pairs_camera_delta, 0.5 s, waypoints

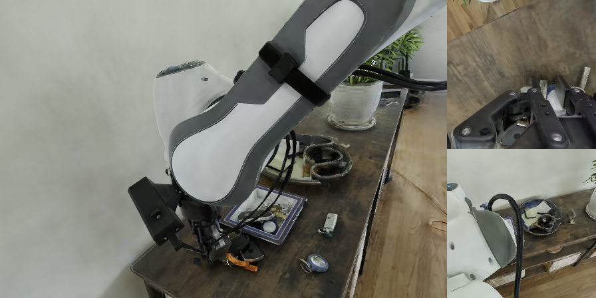R -27 200 519, 8 89 45, -51 -35 79, 24. Camera 427, -8 -89 -45

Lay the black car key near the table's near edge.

position x=+3 y=+1 z=+0 rotation rx=-0.1 ry=+0.1 rz=+0.1 grip=-24
